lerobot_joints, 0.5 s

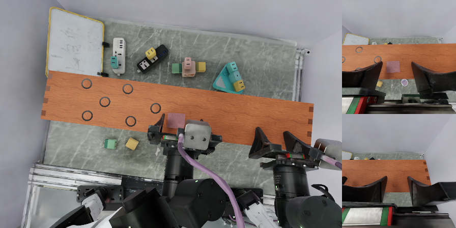R joints 29 65 91 -52 33 13, 288 -241 412, 93 -10 -35, -10 -99 2, 66. L joints -62 106 130 -58 -50 -26, 314 -23 404, 93 -10 -36, -12 -99 -2, 91. Camera 298 8 853, 7 -1 -100, 2 -100 1
{"right_j1.pos": 29.5, "right_j2.pos": 64.6, "right_j3.pos": 91.5, "right_j4.pos": -51.7, "right_j5.pos": 32.9, "right_j6.pos": 13.0, "right_grip.pos": 71, "left_j1.pos": -62.4, "left_j2.pos": 106.1, "left_j3.pos": 130.0, "left_j4.pos": -57.5, "left_j5.pos": -50.4, "left_j6.pos": -25.8, "left_grip.pos": 99}

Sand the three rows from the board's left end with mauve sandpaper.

{"right_j1.pos": 29.5, "right_j2.pos": 65.4, "right_j3.pos": 92.1, "right_j4.pos": -51.9, "right_j5.pos": 32.0, "right_j6.pos": 13.2, "right_grip.pos": 72, "left_j1.pos": -62.4, "left_j2.pos": 106.2, "left_j3.pos": 129.7, "left_j4.pos": -58.5, "left_j5.pos": -52.4, "left_j6.pos": -27.8, "left_grip.pos": 100}
